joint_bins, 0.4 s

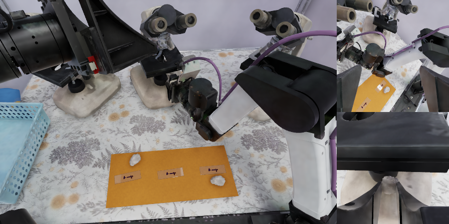R joints 35 124 49 73 13 5, 452 -31 93, 93 38 -2, 38 -92 -8, 23. L joints -42 57 66 -15 13 -30, 217 42 398, 59 -80 -10, -67 -56 49, 87. Camera -47 -2 571, 61 -2 -79, -5 -100 -1

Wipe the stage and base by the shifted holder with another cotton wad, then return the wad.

128 128 128 129 128 128 0 128 128 128 128 128 128 255
